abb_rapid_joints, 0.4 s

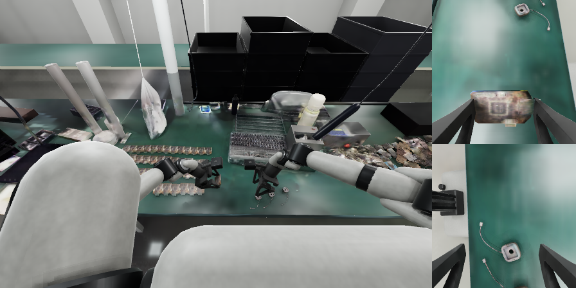R joints -25 46 -51 -101 -2 33 -63, 407 -106 78, -23 42 -88, 96 -4 -27, 69. L joints -7 45 -34 -104 -5 8 -57, 436 59 84, -1 -70 -71, -100 2 -1, 54. Torso joints 709. Base. Camera 66 61 694, 69 0 -72, 0 -100 0
T_ROB_R: MoveAbsJ [-24.9,46.0,-50.6,-101.4,-1.9,32.6,-63.3], vmax, fine, tool0;
T_ROB_R: g_MoveTo 68.9;
T_ROB_L: MoveAbsJ [-7.0,44.5,-33.6,-104.0,-5.2,8.0,-57.0], vmax, fine, tool0;
T_ROB_L: g_MoveTo 54.3;
Set_torso [708.6];
Set_base [0.0,0.0,0.0];

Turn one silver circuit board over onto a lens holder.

T_ROB_R: MoveAbsJ [-21.1,45.3,-43.1,-98.0,9.3,34.1,-65.3], vmax, fine, tool0;
T_ROB_R: g_MoveTo 69.8;
T_ROB_L: MoveAbsJ [-3.0,41.0,-28.6,-97.5,2.1,-4.3,-60.0], vmax, fine, tool0;
T_ROB_L: g_MoveTo 43.7;
